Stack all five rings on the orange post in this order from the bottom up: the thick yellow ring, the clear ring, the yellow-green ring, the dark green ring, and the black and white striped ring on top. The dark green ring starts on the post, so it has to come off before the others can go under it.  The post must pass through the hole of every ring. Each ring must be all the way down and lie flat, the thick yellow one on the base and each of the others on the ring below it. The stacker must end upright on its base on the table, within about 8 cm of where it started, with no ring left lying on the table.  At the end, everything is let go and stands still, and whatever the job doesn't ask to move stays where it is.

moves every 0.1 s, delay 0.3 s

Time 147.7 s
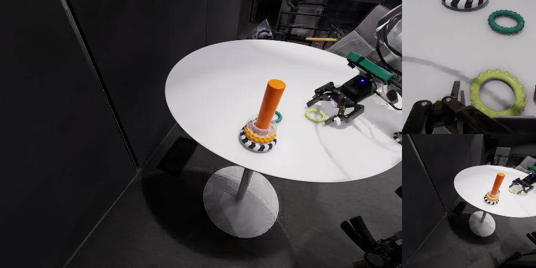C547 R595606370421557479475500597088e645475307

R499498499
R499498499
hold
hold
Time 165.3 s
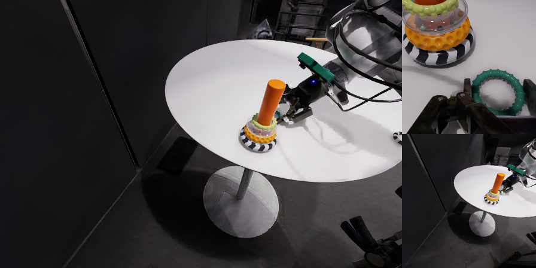C547 R558606369420557479475500597065e630478306

R499431495
R498419491
R497414486497499499490
R497415480496498498490
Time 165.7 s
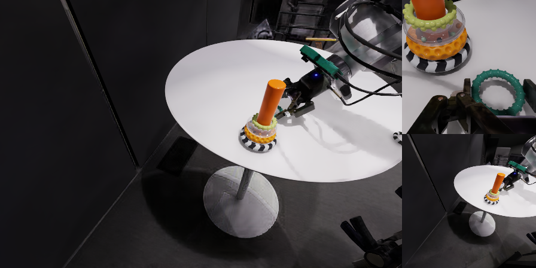C547 R557596371420557482476498597065e631472303

R496418476496498498490
R493425468496498498490
R489430462496498498490
R485450455496498497490
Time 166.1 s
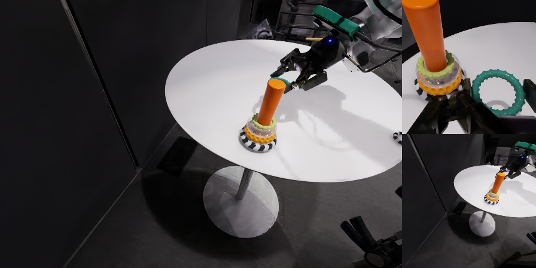C547 R555571371419556483477497597065e633458292

R483467452496498497490
R484482455496498497490
R486496462497499497490
R488504472498500498490
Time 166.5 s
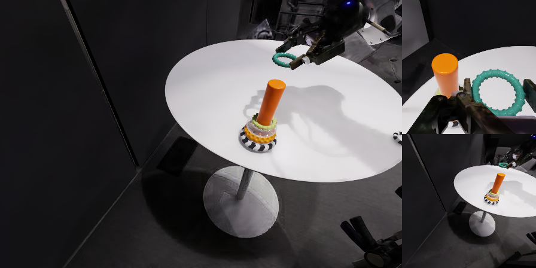C547 R550553361419556482476497597065e634448281

R489506479
R490506484
R491503488
R491501491
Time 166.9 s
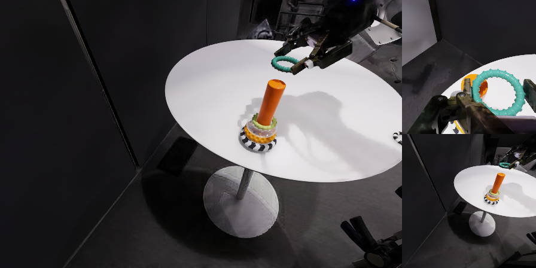C547 R546553351420557479474500597065e634445274

R492500493
R492499493
R491499493
R491499493
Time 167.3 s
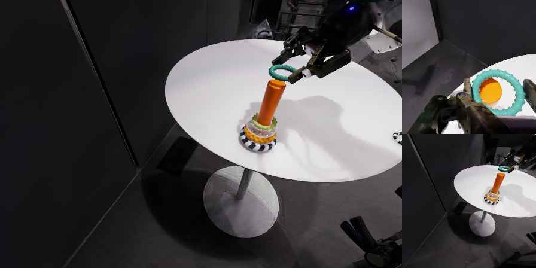C547 R545555347421557479475501597065e633444273

R492498496
R494497498
R495496501
R495496502
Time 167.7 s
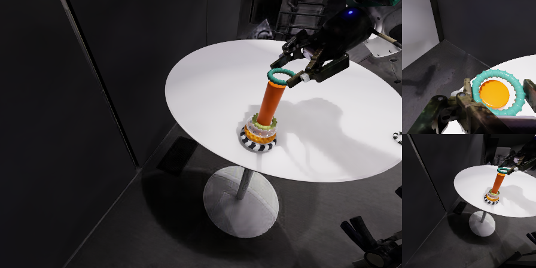C547 R543556345421557479475501597065e633444273

R495496502
R495496502
R496496502
R496497501
R497498502
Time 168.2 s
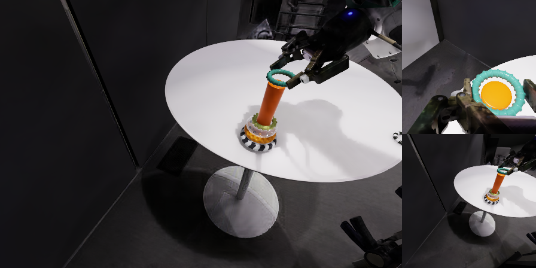C547 R543556344420557479475501597065e633444272

R498499502
R499500502
R499500502
hold
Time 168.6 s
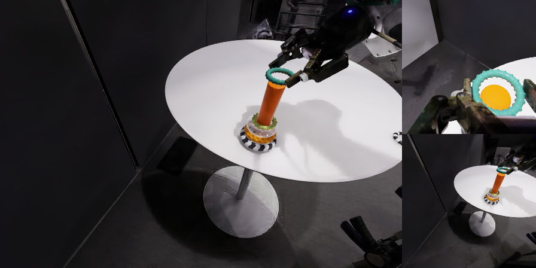C547 R542555344420557479475500597065e633444272

hold
hold
hold
hold
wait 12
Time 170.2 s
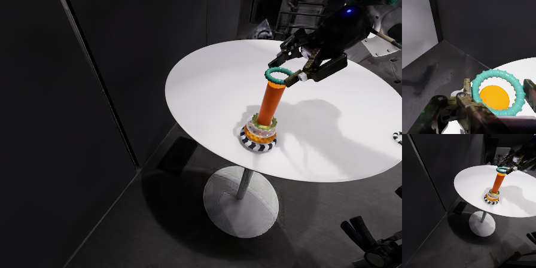C547 R542555345420557479475500597065e633444272

R501502499
R501504499
R501508499
R501511499
R500516500
R500519501
R500528501
R499536501
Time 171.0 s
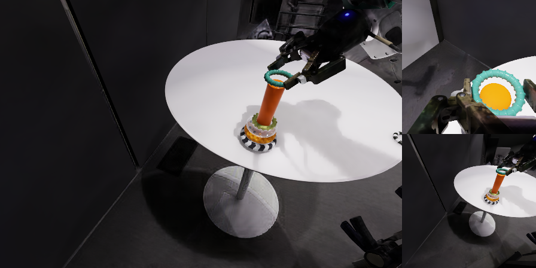C547 R542557344420557479475502597065e632445274

R499543501
R498545501
R497542501
R497530502
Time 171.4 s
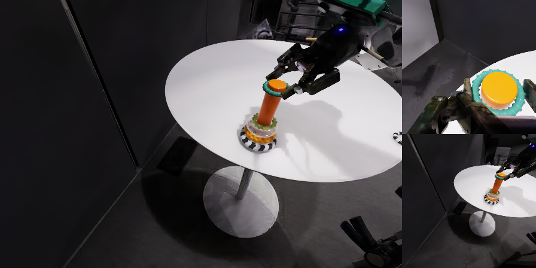C547 R543566344420557479476502597065e631448278

R497524502
R497519502
R497517502
R498516501
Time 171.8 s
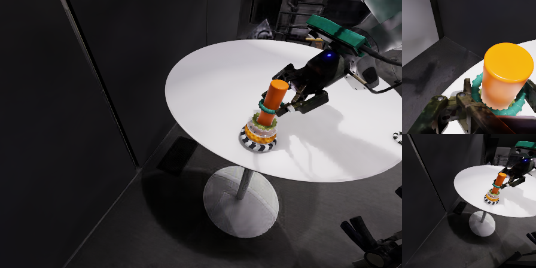C547 R543577344420557478476503597065e629452284

R498514501
R498513501
R498512501
R498512501
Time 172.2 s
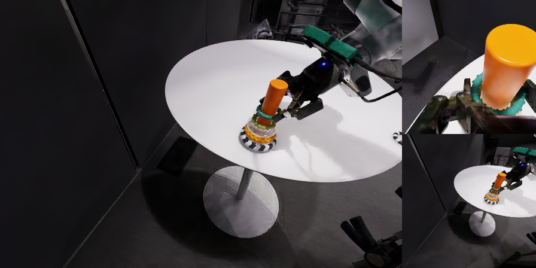C547 R543581344420556479476502597065e628455287

R499512500
R499509500
R499506500
R499503500
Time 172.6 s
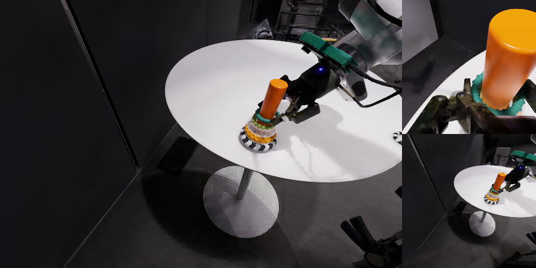C547 R542584345420556479476502597065e627456288

hold
hold
hold
hold
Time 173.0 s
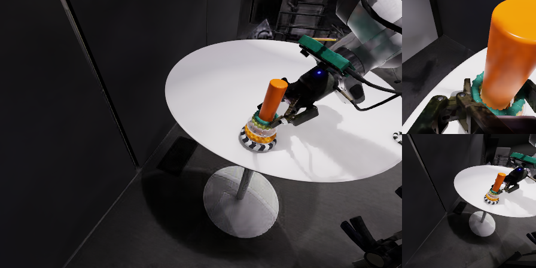C547 R542585345420556479475501597065e627457289

hold
hold
hold
R501500499500500499523
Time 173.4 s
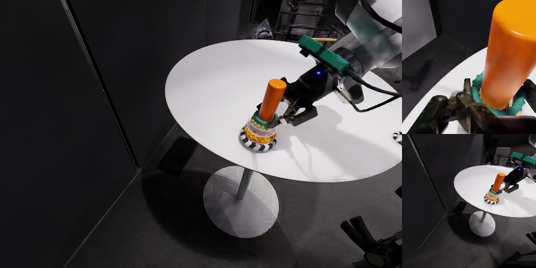C547 R542585345420557479475500597065e626457289

R501500499500500499523
R501500499500500499523
R501499499499500500516
R512493501499500500507
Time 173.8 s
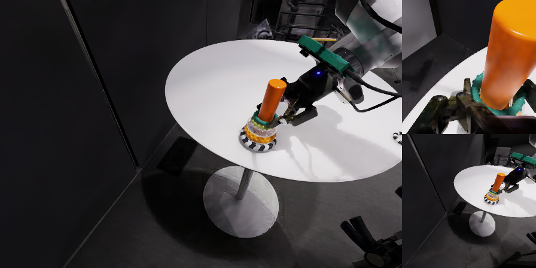C547 R542586345420557480475500597072e626457289

R522487503
R537486504
R549485503
R555484499
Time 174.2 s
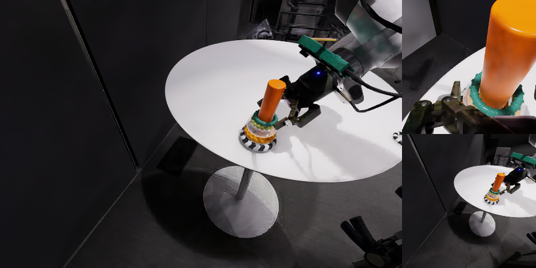C547 R543586346420557480476500597088e627457289

R557487495
R556490492499497501500
R555492490499497501500
R539492489499497501500
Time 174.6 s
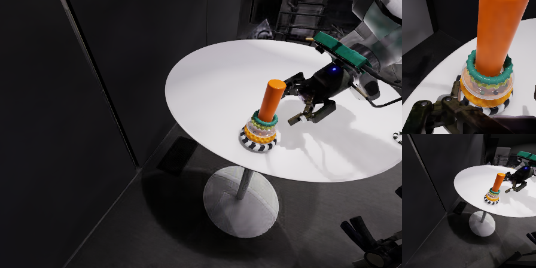C547 R556585349421558482478500598088e631455288

R539493489499496501500
R541494490499496501500
R547495490499496501500
R538494491498497502500
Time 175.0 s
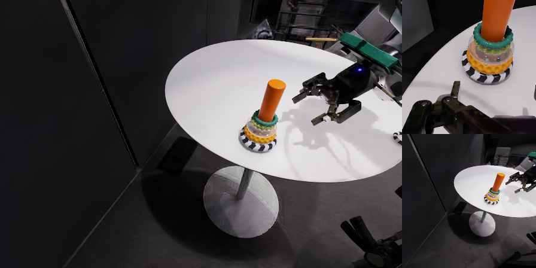C547 R569586349421558483479500598088e636453288

R540494491498497502500
R542495491499497502500
R547497491499497501500
R537495491499497502500
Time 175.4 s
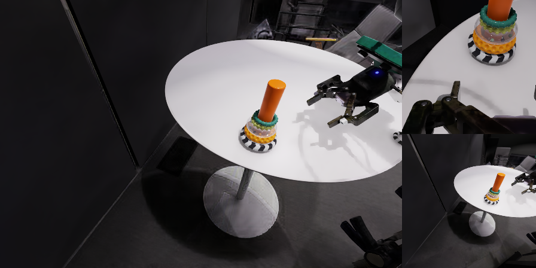C547 R581588349421558482478500598088e639453288

R538496491498497502500
R540497491498496502500
R546500491498496502500
R537499492498497502500
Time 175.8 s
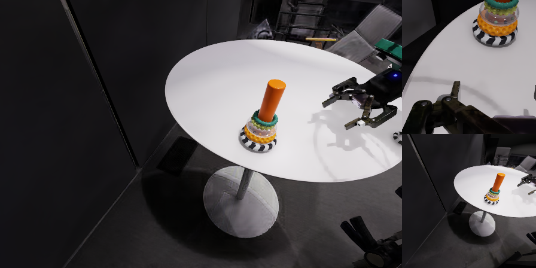C547 R592589348421558483479499598088e643453289

R539501493498497502500
R541503492498497502500
R546505492498496502500
R536503493498496502500
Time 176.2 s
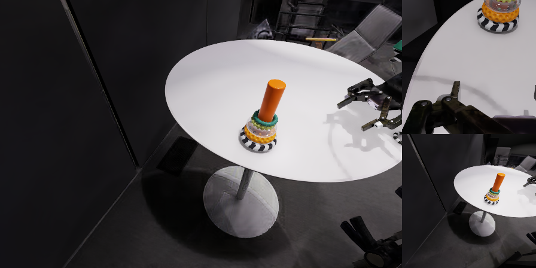C547 R604590348421558483478499598088e647453290

R538503495498497502500
R540504496498497502500
R546505497498496502500
R537503497498496502500
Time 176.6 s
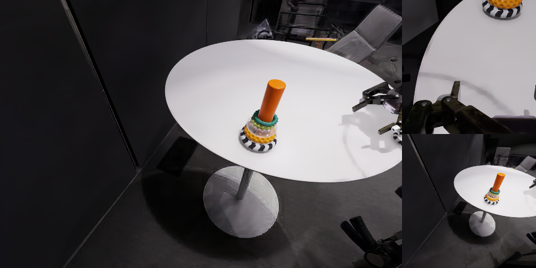C547 R615592346421559483478499598088e651454291

R539504497498497502500
R541505497498497502500
R546505496498496502500
R537503496498496502500
